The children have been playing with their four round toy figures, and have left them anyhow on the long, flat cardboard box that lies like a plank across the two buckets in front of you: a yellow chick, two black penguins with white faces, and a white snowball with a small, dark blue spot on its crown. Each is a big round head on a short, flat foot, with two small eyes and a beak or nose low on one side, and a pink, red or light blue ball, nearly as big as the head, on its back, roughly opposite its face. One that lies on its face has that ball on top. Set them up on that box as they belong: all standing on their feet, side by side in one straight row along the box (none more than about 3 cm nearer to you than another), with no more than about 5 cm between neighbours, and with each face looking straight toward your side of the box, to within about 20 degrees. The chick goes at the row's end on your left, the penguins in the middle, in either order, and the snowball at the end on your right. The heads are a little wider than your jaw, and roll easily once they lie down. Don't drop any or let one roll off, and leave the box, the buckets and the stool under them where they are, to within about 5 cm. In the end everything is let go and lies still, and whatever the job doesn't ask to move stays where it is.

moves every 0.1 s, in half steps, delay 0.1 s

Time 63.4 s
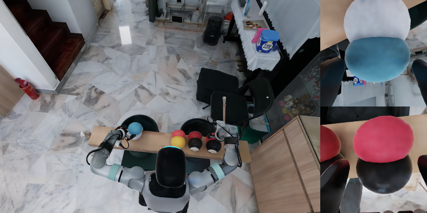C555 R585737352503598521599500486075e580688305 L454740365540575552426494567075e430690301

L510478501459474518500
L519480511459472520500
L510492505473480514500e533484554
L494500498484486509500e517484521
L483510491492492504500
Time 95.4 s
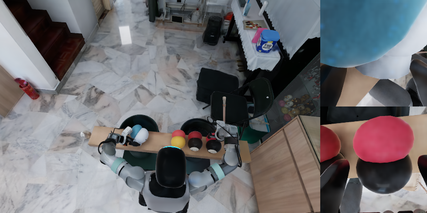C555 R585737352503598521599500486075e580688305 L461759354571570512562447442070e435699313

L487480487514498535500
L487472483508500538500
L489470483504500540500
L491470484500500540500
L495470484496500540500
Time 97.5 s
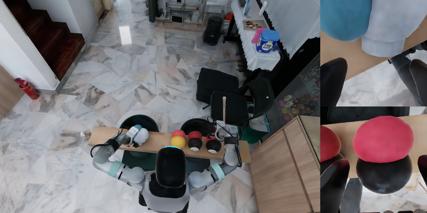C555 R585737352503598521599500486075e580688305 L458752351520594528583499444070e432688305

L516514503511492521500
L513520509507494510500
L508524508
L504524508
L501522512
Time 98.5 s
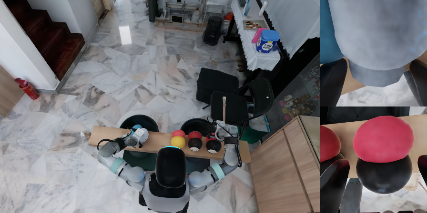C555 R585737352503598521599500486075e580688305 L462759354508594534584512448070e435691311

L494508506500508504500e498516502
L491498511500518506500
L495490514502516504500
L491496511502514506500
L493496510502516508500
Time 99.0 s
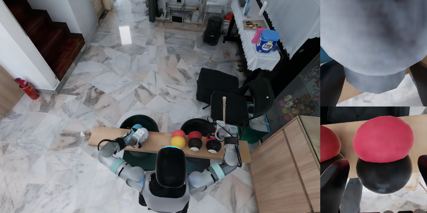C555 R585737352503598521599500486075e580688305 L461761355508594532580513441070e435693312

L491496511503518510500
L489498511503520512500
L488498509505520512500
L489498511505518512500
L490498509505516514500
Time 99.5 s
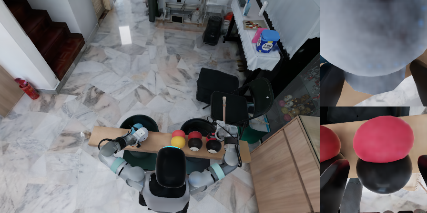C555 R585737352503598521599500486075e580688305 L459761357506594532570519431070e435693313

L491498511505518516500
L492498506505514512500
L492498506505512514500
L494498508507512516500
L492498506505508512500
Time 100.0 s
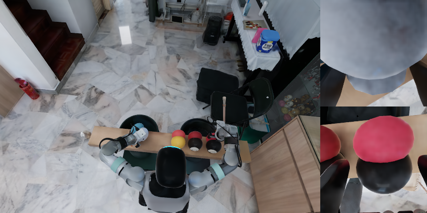C555 R585737352503598521599500486075e580688305 L458761358501594535560527425070e436693314

L494498504502504506500
L496496502
L498496502
hold
hold
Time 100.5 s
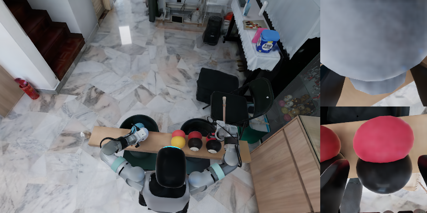C555 R585737352503598521599500486075e580688305 L458761359499593536557530424070e437693314

hold
hold
hold
L498498502498490508500
L498498504495478516500
L498496502489468521500
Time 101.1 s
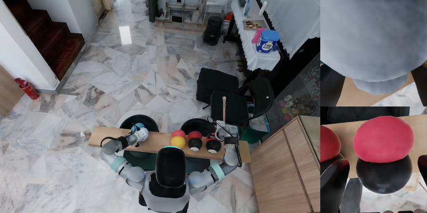C555 R585737352503598521599500486075e580688305 L457760359495593536557533425070e438693316

L496494504489464521500
L496494500493474512471
L494496498496484504471
L498496498500494500482
L502498500500498500484
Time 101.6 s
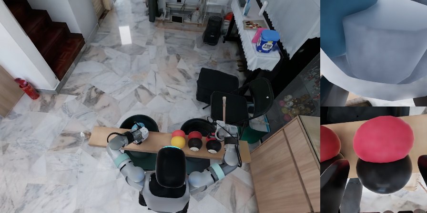C555 R585737352503598521599500486075e580688305 L457760360479593529565536433057e443694322

L502498502500498498484
L502498502500498498484
L502486502
L502472502
L502476502
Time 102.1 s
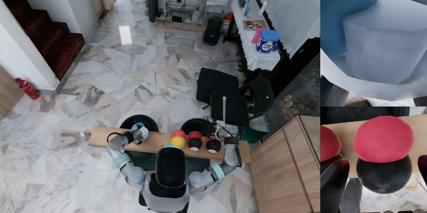C555 R585737352503598521599500486075e580688305 L457759360478593529566536434057e443694322

L502490498
L502498498
hold
hold
hold
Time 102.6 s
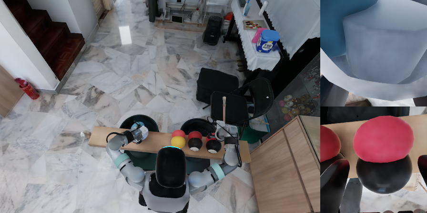C555 R585737352503598521599500486075e580688305 L457756360478593529566536434057e442693321

L512498501513500489490
L522498499525498479490
L536500498532496470490
L540498498534496470490
L542498498536494470490
L542498498536492470490
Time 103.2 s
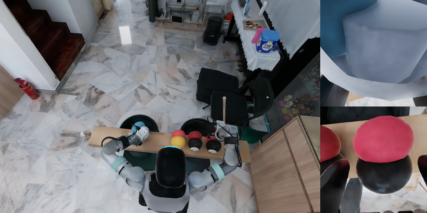C555 R585737352503598521599500486075e580688305 L460757359491589545574536444057e437694315

L542500498534488470490
L538498502534486472490
L526498503525490481490
L522500503523488481490
L518502501523486483490
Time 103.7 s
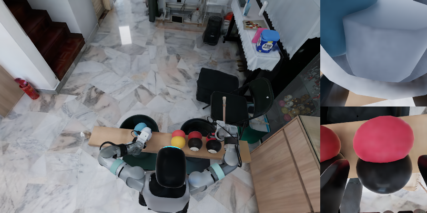C555 R585737352503598521599500486075e580688305 L467758358501578562585532459057e434698311

L520506497521488483490e495534490
L520504497523488481490e495536490
L518500501527488480490
L518494507527490480490
L518498501527492478490
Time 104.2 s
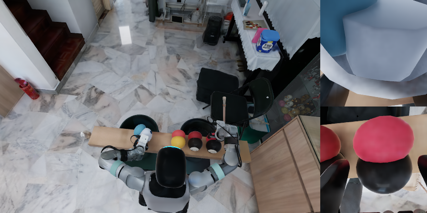C555 R585737352503598521599500486075e580688305 L470760357503567574593525473057e433705309

L514502497525492479490
L510502495523492483490
L510500499525492481490
L508502496527492478490
L508504496523496481490
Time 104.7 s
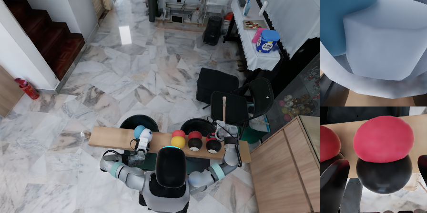C555 R585737352503598521599500486075e580688305 L472761357506553585597515484057e433712307

L506500498525496483490
L508502496527496480490
L508506494523496481490
L504504496517498487490
L502504496510500493490
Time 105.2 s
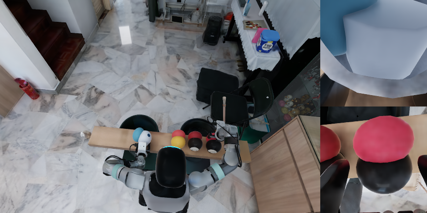C555 R585737352503598521599500486075e580688305 L473762357507537593599504491057e435720305

L504508494506502496490
L506512492504502496490
L506512492504502496490
L506508492
L506504492
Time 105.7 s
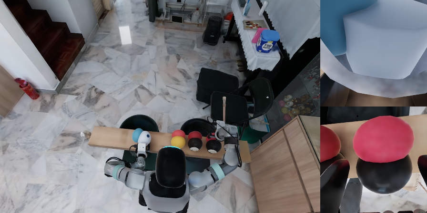C555 R585737352503598521599500486075e580688305 L473763358507532595600502492057e436722304

L505502490500504498514
L505504490498504498505
L505504490
L505504490
L504504492
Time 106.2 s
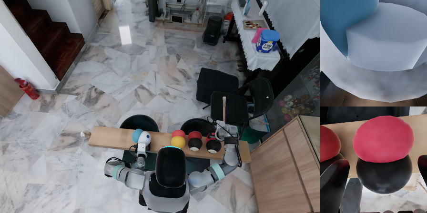C555 R585737352503598521599500486075e580688305 L473763358507531595600502492062e436723304

L502504494
L500504496
L500502498500500500507
L500502500500500500507
hold
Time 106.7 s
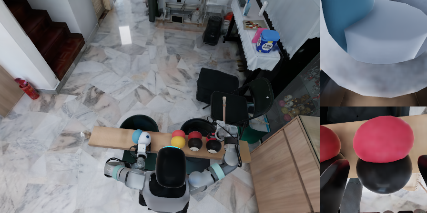C555 R585737352503598521599500486075e580688305 L473764357508532594600501491066e436723303

hold
hold
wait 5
R490494505504494500500 L500500496
R482486509508486502500 L500500494
R475478513510482501500 L502498492
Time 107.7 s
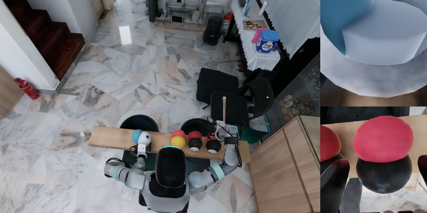C555 R584737352502598521599500488075e580688304 L473764357508532594600501491068e436723303

R475476515510482501500 L501498490
R481480511508486502500 L502498492
R480482509508484502500 L501498490
R478480509510482503500 L501496488
R475478511514480503500 L501496484
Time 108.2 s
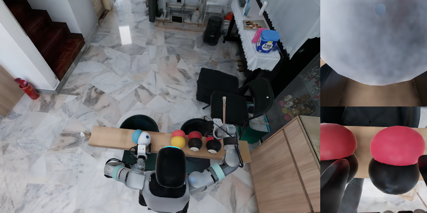C555 R579733354497596528600503500075e580687303 L473764355508532594600501491068e436723302

R475478513514480501500 L501496484
R473480514514478501500 L501496484
R471482512514478501500 L501496482
R471480512516478503500 L501496480
R473482512514480503500 L501496480
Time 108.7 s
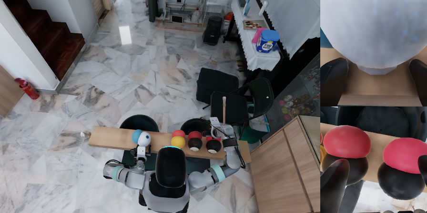C555 R573729356490593535599504516075e581686301 L473764352508532594600501491068e435723301

R472486510514482503500 L501496480
R470488510514482501500 L501496478
R467486510516480503500 L501496476
R462486508514480503500 L501494476
R464488508514482503500 L501496478500504500500
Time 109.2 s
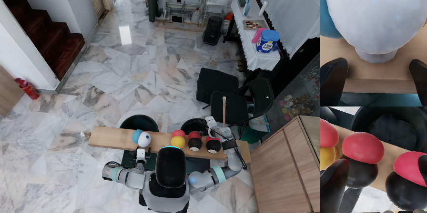C555 R568727357484590541596504529075e581686299 L473763348508532594600501491068e435722300

R464492506514482503500 L501496482498506502500
R462492504514484503500 L501498482496506502500
R462490504516484503500 L503498482496506502500
R462490504514484505500 L503500482496506504500
R464494504512486505500 L503500486496506504500
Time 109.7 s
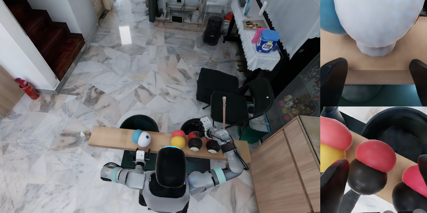C555 R561726358477585547591502541075e582686297 L472762345510533594599502489068e433721298

R462496504512488503500 L501500486496506504500
R462496502512490503500 L501500488496508502500
R462496500514490503500 L501502488496508502500
R462496500514490503500 L501502488496508502500
R460496500512490505500 L501502488496506502500
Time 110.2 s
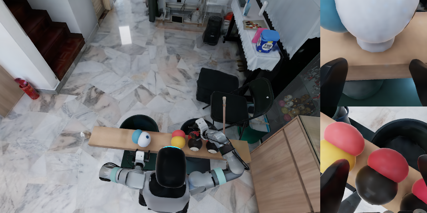C555 R553726358472581551587500549075e583687296 L472762343512535593599504486068e432719298

R468496502510492503500 L501500490
R470498502510492503500 L501500490498504502500
R468500500510492503500 L499502490496506504500
R464500498510494503500 L499502490496506504500
R462500498510494503500 L499502490496506502500
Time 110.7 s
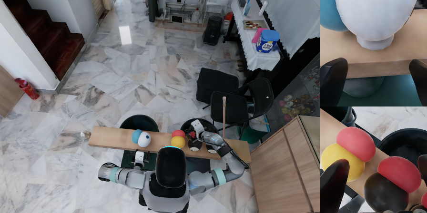C555 R547727358467577554584497555075e583688296 L471762342514536592598505483068e432718298

R462502498510492503500 L501502490496504502500
R462502498510492505500 L500502492496504502500
R462502498510492503500 L499502490496504502500
R464502498510494503500 L498502492496504502500
R466504498510494503500 L500502492496504502500
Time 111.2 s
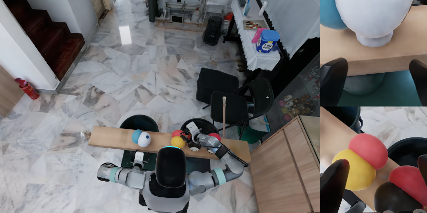C555 R540728357463573558581495558075e583689297 L471762341516538591598507480068e431716297

R466506496508496504500 L500504492496506502500
R464506496508496504500 L498504492496506504500
R466508494508496504500e499524512 L498504492496504504500
R466510494508496504500e499526512 L498504492496504502500
R466504496510494503500 L498504492496504502500
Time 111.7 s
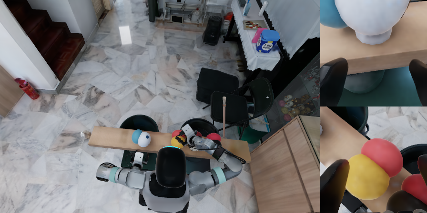C555 R532731355460569560579494561075e583692299 L471763340518540590597508477068e430715297

R466496502514494503500 L496502492496504502500
R468500500512496503500 L496502492496504502500
R468504498510496501500 L498502492496504502500
R470508496508496502500 L498504492494502502500
R470512494508496502500 L498504492494502502500
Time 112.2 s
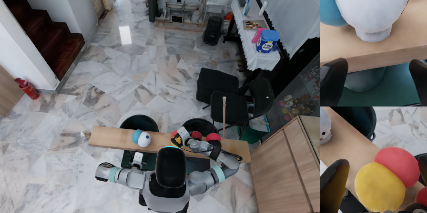C555 R524732355456564563577491563075e582696302 L470763339520541589596509474068e430713297

R470512494508496502500 L495504490494504504500
R468512494508496502500 L495504490496504504500
R470512496508496504500 L495506490496504504500
R470512494508496504500 L497506490496504502500
R472510496510498501500 L495504490496504504500
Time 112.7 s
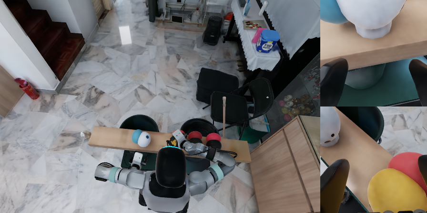C555 R518735354453561564575490565075e580700306 L470763339521544588595510472068e429712297

R470510494510496501500 L493504490496504504500
R469512492508496504500 L495506490496504504500
R471512492508496504500 L497506490496504502500
R469512492508496504500 L495506490496504502500
R469512492508496504500 L493506488494504504500
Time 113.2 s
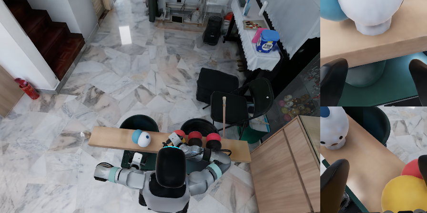C555 R512738352451557566574488566075e578706309 L469764338522545586595512470068e429711296

R469512492508496504500 L493506488494504504500
R469512492508498504500 L495506488494504504500
R472512494506498504500e482536505 L495506490494504504500
R474516493506498506500e484536501 L495506490496504504500
R478514495508496506500 L495506490496504504500
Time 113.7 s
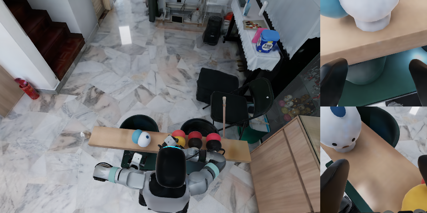C555 R505742350447553567572487568075e574713311 L468764337524547585593513466068e428709296

R476512495508496506500 L495506490496504502500
R473516489506496506500 L493506490494504504500
R471518490506496506500 L493506490494502504500
R473518489506496506500 L493506490494502504500
R473518489506496506500 L495506490496504504500
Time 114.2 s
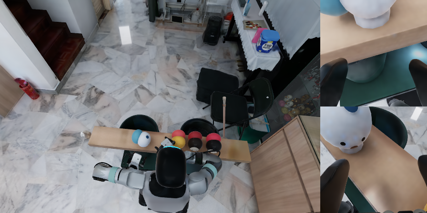C555 R500746349444548567571487569075e570719311 L467765336525549583592514464068e428708296

R473516489506494506500 L495506490496504504500
R475518489504494508500 L496506492496504504500
R477520489503494510500 L494506492494504504500
R477520487503494510500 L494506492494504504500
R479516487503494510500 L493506490496502504500
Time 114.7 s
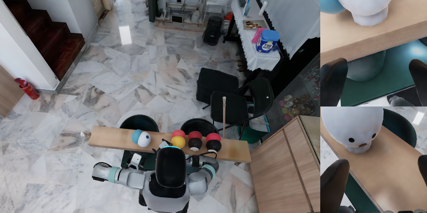C555 R495751347440544567571489570075e568724310 L467765335527551582591515461068e428707296

R479514487502494508500 L495506490496502504500
R481512489502494508500 L496504492
R481512489502494508500 L495506490496502504500
R483510489502494508500 L496504492
R483508487502494508500 L498504492496504502500
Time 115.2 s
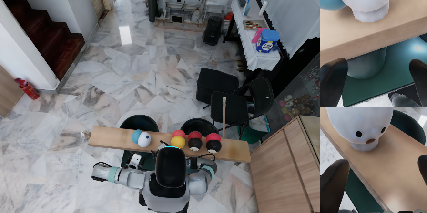C555 R492755346437541566569491572075e566728308 L466765335527552581590516460068e428707296

R485506489500494506500 L498504492496504502500
R485506489500494506500 L496504492
R487504489500494506500 L496504494
R487504489500494508500 L494504494496502504500
R485504489500494508500 L494504492496502504500
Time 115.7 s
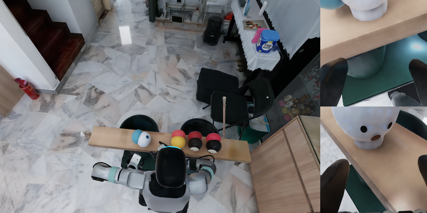C555 R491758346434539565568493573075e565729307 L466766334528553580589516458068e428706296

R485504491498494508500 L496504494
R485504491499494510500 L500502494496504502500
R485504491499494510500 L500502494
R485506491499494510500 L498502494
R485504491501494510500 L500502496498502502500
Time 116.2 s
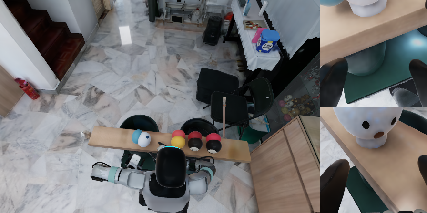C555 R490760346431536563567496574075e564731306 L465766333528555578588518456068e428705295

R487504491498494508500 L498502496498504502500
R485504489498492508500 L496504494
R487502489498494508500 L498502496
R489500489500496506500
R491496490
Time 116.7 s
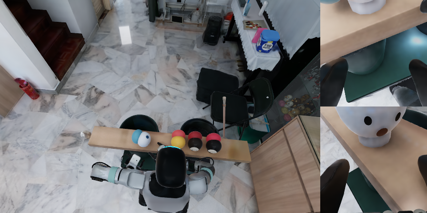C555 R489761346429534561565499576075e564732305 L465766332529556578587518455068e428704295

R491494488
R491494488
R489494489
R491494490
R496496494
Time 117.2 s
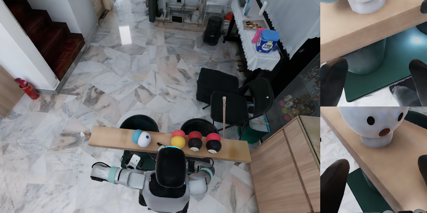C555 R488761345428533561564500576075e563732305 L465767332529556577587518454068e428704295

R498498496
hold
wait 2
R479506513
R457514526
R448522545
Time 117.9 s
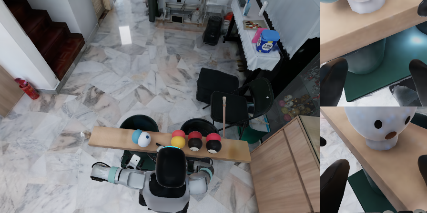C555 R485761345426532559563501578075e561733305 L465767332529556577587518454068e428704295

R459524552498504496500
R474516542498504496500
R484512539498506496500
R482508535
R480504531
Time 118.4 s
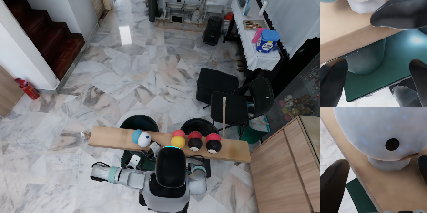C555 R475763351426532559562500578075e551735309 L465767332529556577587518454068e428704295

R486506529
R489504525
R493504520
R499504514498504500465
R503504510498504500465
